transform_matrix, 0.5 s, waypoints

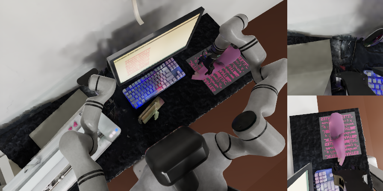R 295 -440 113, 0 1 -100, -99 12 0, 63. L 459 72 55, 20 6 -98, 11 -99 -4, 49. Camera 127 49 934, 25 -17 -95, -55 -83 0
right matrix: -0.120 -0.993 0.000 0.295 -0.993 0.120 0.008 -0.440 -0.008 0.000 -1.000 0.113; gripper: 0.063
left matrix: 0.973 0.111 0.203 0.459 0.101 -0.993 0.060 0.072 0.208 -0.038 -0.977 0.055; gripper: 0.049

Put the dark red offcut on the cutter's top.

right matrix: -0.118 -0.993 0.000 0.295 -0.993 0.118 0.008 -0.439 -0.008 0.001 -1.000 0.113; gripper: 0.064
left matrix: 0.973 0.112 0.200 0.463 0.101 -0.993 0.063 0.079 0.205 -0.041 -0.978 0.019; gripper: 0.050
